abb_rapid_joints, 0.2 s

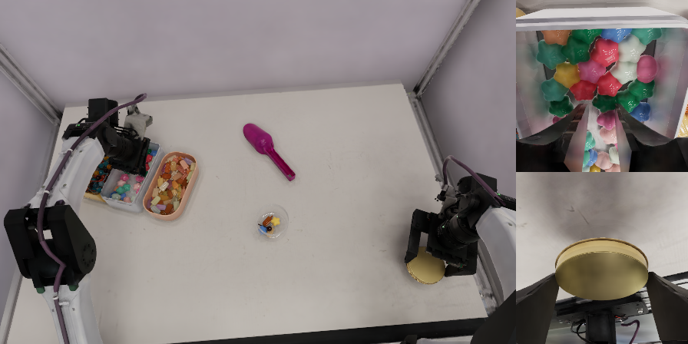R joints -26 90 59 -60 1 -1, 201 -404 60, -1 1 -100, -43 -91 0, 84. L joints 0 139 120 -50 7 19, 520 296 28, 31 -14 -94, -35 -94 2, 27. Camera 71 -19 826, 46 -2 -89, -8 -100 -2
T_ROB_R: MoveAbsJ [-25.6,90.1,58.9,-59.8,1.2,-1.4], vmax, fine, tool0;
T_ROB_R: g_MoveTo 84.1;
T_ROB_L: MoveAbsJ [-0.2,138.7,120.1,-49.7,7.1,19.1], vmax, fine, tool0;
T_ROB_L: g_MoveTo 26.8;

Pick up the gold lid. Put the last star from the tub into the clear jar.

T_ROB_R: g_MoveTo 43.1;
T_ROB_L: MoveAbsJ [-0.3,139.5,118.5,-47.4,6.3,19.2], vmax, fine, tool0;
T_ROB_L: g_MoveTo 25.7;
